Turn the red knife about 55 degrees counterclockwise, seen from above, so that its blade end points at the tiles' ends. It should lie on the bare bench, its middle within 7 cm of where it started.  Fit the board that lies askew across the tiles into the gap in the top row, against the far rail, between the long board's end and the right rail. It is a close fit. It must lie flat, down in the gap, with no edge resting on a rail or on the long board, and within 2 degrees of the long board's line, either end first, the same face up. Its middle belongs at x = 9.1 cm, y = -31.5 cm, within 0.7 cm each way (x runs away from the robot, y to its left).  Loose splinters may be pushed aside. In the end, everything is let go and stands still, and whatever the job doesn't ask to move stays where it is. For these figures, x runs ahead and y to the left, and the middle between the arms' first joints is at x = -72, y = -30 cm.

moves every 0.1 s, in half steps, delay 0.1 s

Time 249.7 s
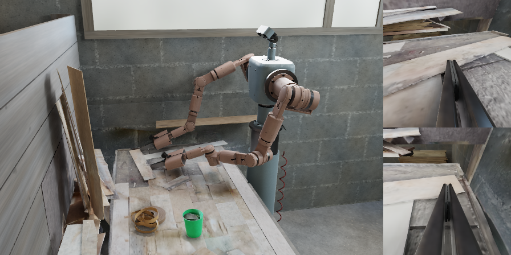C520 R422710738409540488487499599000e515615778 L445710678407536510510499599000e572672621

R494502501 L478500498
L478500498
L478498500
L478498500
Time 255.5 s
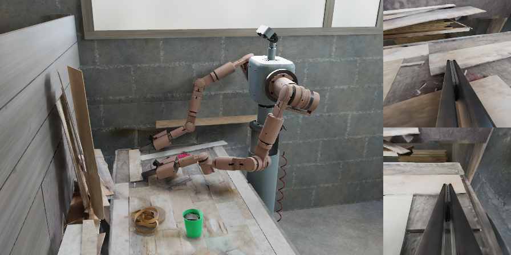C520 R421711738409540488487499599000e514618782 L436711655407537509510500600000e568670605

L494500499
L496500500
R500502500 L496500500
L496500500
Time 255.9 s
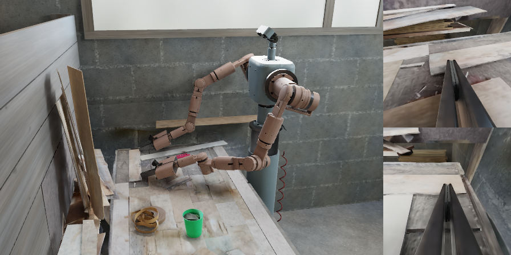C520 R422711738409540488487499599000e514618782 L435711655407537509510500600000e568669605

R502502500 L496500500
L496500498
R500502500 L494500497
L494500499
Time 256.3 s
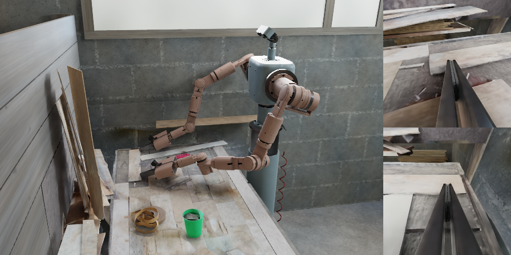C520 R422711738409540488487499599000e514619782 L434711655407537509510500600000e567669605

R500502500 L494498499
R502504500 L496500500
L496500500
hold
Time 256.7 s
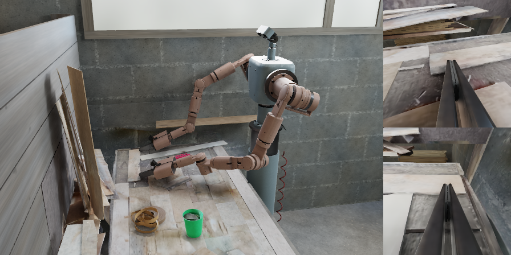C520 R421711738409540488487499599000e514619782 L433711654407537509510500600000e566669606

hold
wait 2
R500496500
R500494500
R492496497 L498500500
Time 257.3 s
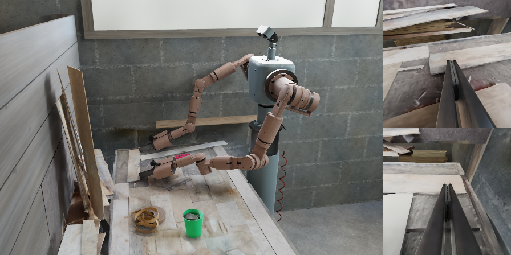C520 R422711738409540488487499599000e514619782 L433711654407537509510500600000e566668606

R486498497 L498502500
R484500497 L498502500
R484500497 L498502500
R482500496 L490500497
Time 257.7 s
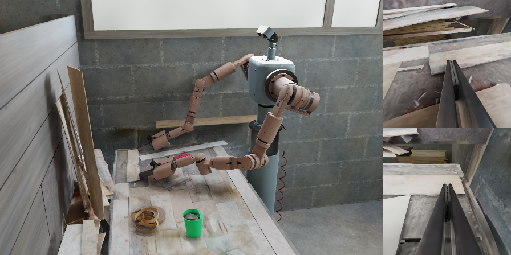C520 R419711738409540488487499599000e514619782 L433711654407537509510500600000e566668606

R480500496 L484500497
R480500496 L482500496
R482500496 L482500496
R482500496 L482500496
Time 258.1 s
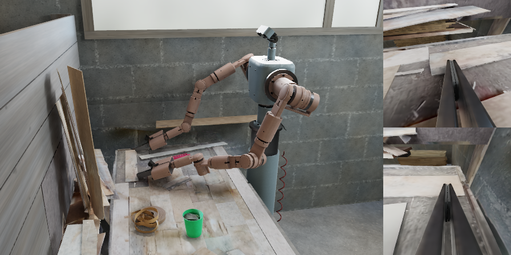C520 R415711737409540488487499599000e515621781 L430711654407537509510500600000e564667607

R480502496 L482500496
R480502496 L482500496
R482500496 L482498496e478484498
R490500499 L488500497e482486494
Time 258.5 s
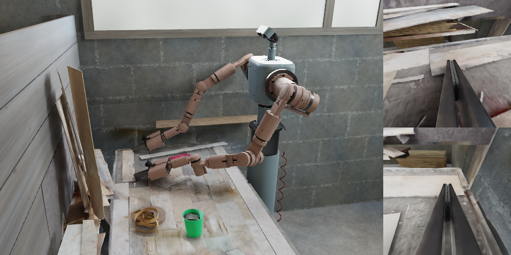C520 R411711737409540488487499599000e516623780 L426711653407537509510499600000e561665608

R492500499 L488498497
R488500497 L488500497
R486500497 L488500497
R488500497 L490500499
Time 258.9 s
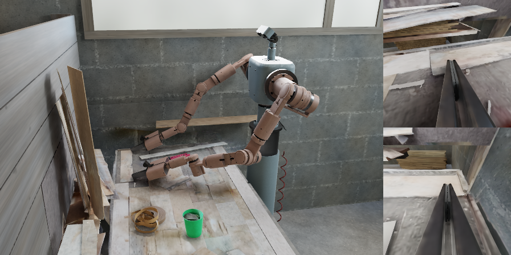C520 R408711737409540489487499599000e517624779 L424711653407537509510500600000e558663608

R490500497 L488500499
R490500499 L490500499
R492500499 L490498499
R492500497 L492500497
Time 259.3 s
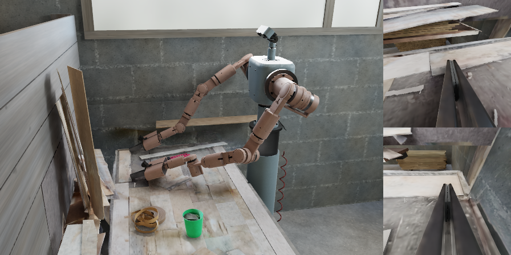C520 R406711736409540489487499599000e518626778 L422711652407537509510500600000e556661608

R492500497 L492500497
R494500497 L492500499
R496500500 L494500499
R496500500 L494500499e488490495
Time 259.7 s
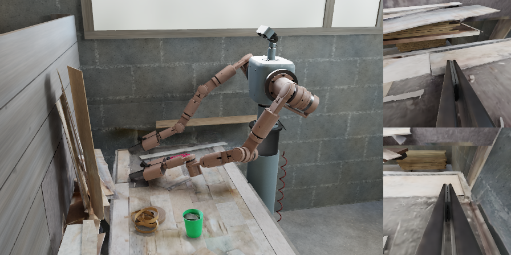C520 R405711736409540489487499599000e519627778 L420711652407537509510500600000e555660609

R494500497 L494500499e488488495
R496500498 L496498500
R496500500 L496500498
R496500500 L494500497
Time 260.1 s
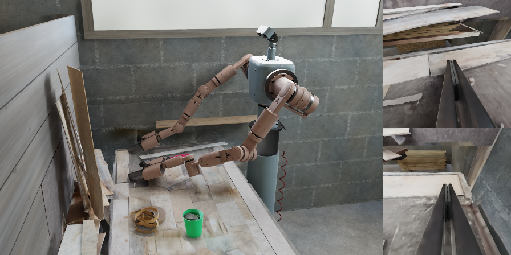C520 R404711736409540489487499599000e519628777 L419711652407536509510499600000e553658609

R496500500 L494500499
R496500498 L496500500
R494500497 L496500500
R494500499 L494502497
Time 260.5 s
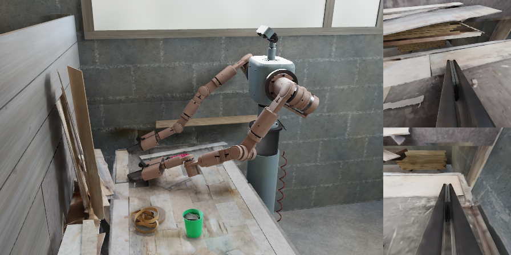C520 R403711736409540489487499599000e520629777 L418711652407536509510500600000e552657609

R496500500 L494502499
R496500500 L496500500
hold
hold
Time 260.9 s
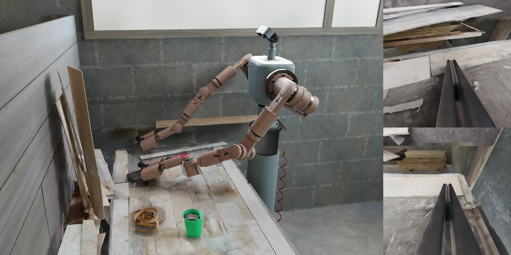C520 R402711736409540489487499599000e521630776 L417711652407536509510500600000e551657610

hold
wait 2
R504500498 L504500500
R510500501 L510500501
R514496503 L516498503
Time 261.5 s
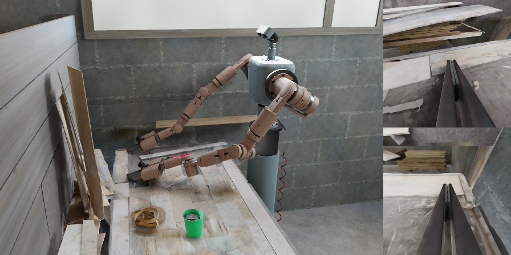C520 R403711735409540488487499599000e520630776 L418711652407537509510500600000e552657609

R516494501 L518498502
R514486503 L518492502
R514478505 L518484502
R512474503500500500525 L516478501502500500525
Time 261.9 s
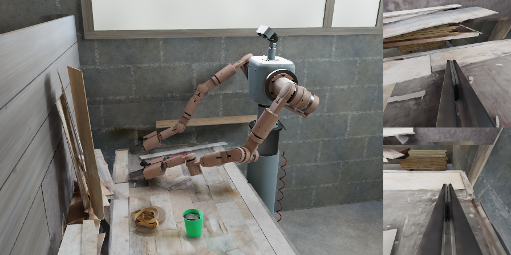C520 R407710735410541488486499599000e517625778 L421709652407536509510500600000e555660607

R508470503500500500525 L512478501502500500525
R504478502500500500510 L508484501500500498510
R502476502500500500533 L506482501500500498533
R504472500500500500533 L506476501502498500533
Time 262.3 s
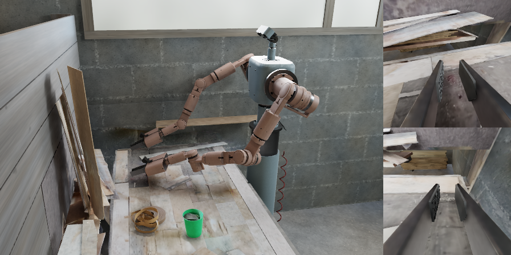C520 R409706735410541488486500599036e514617780 L423705653408537509510500599036e556661604

R502476502500500502510 L504482500500498500510e510508503
R500476502500500502525 L504482500500500500525e510508503
R502474502500500500525 L506476501502500500525
R500476500500500500507 L504480500502500500507
